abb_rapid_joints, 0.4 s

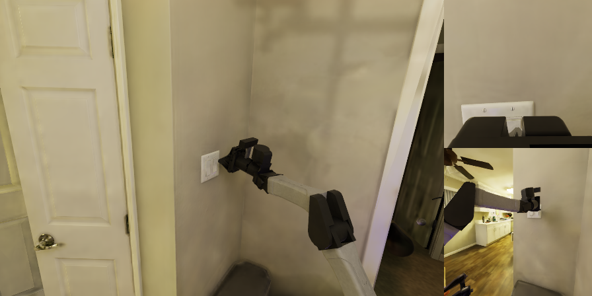R joints -8 132 126 18 -23 6, 681 -21 350, 94 26 20, 27 -96 -1, 0. Camera -40 478 634, 79 -56 -25, -57 -82 3
MoveAbsJ [-7.7,131.6,126.0,18.3,-22.9,5.6], vmax, fine, tool0;
g_MoveTo 0.0;

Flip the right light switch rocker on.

MoveAbsJ [-6.2,135.0,131.6,15.7,-21.3,5.1], vmax, fine, tool0;
